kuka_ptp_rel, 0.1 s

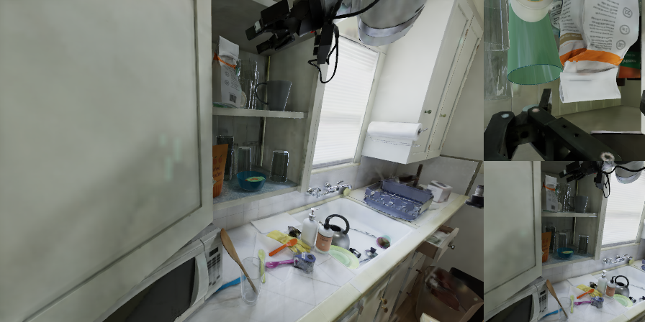R joints 18 -14 -10 -89 20 143 -22, 634 110 829, 87 35 -35, -37 93 1, 88. Camera 299 494 646, 65 -71 -27, -73 -68 5

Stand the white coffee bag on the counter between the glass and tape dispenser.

PTP_REL {A1 0.00, A2 0.53, A3 -0.04, A4 0.57, A5 0.12, A6 -0.07, A7 -0.01}
